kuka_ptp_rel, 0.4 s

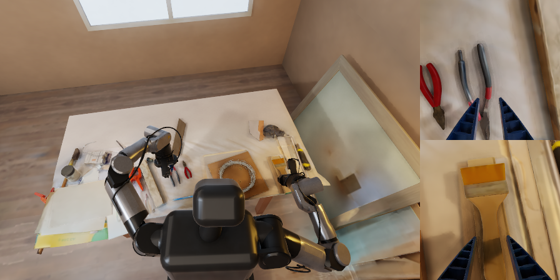R joints 15 -60 -25 -126 124 -70 103, 360 -423 44, 58 0 -82, 5 -100 4, 40. L joints -102 59 -100 -74 -60 -79 47, 413 229 61, -20 -4 -98, -22 98 0, 25. Camera -154 -12 1177, 57 0 -82, -2 -100 -2

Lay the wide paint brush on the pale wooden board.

R: PTP_REL {A1 0.75, A2 -0.63, A3 1.30, A4 0.38, A5 0.59, A6 1.82, A7 0.51}
R: GRIP(0.0)
L: GRIP(25.8)
